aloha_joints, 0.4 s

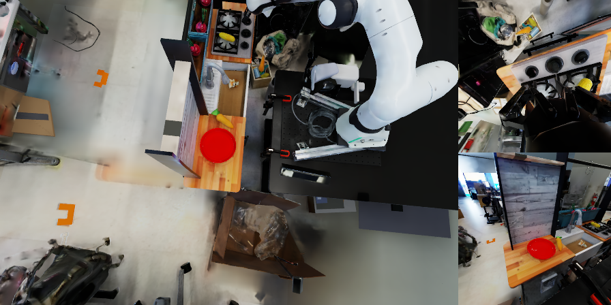R joints -54 71 7 -66 0 149 -36, 523 -593 91, 23 -9 -97, 30 96 -2, 54. Camera 507 392 1144, 1 -21 -98, -99 -13 2
[-0.950, 1.235, 0.118, -1.148, 0.005, 2.608, -0.633, 0.62]

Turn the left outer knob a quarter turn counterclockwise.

[-0.685, 1.076, -0.081, -1.414, 0.096, 2.489, -0.039, 0.61]
